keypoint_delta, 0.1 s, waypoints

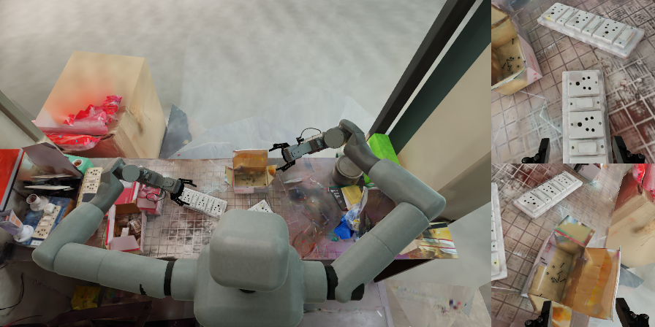R 111 964 585, -73 68 6, -34 -44 83, 69. L -227 1068 484, 70 71 -4, -33 27 -90, 69. Camera 1182, 0 86 51, 100 0 0

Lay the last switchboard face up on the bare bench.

R496492507509502482520528507 L499497501500501498502497505
